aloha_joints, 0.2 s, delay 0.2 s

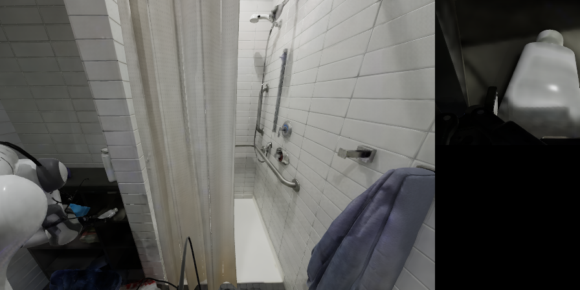R joints 51 90 2 -65 -104 132 -33, 523 476 208, 84 -8 -54, -8 -100 1, 87. Camera -20 -362 945, 93 15 -34, 16 -99 0
[0.898, 1.567, 0.030, -1.127, -1.822, 2.295, -0.568, 1.00]

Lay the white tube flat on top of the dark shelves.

[0.896, 1.607, 0.021, -1.071, -1.840, 2.308, -0.565, 1.00]
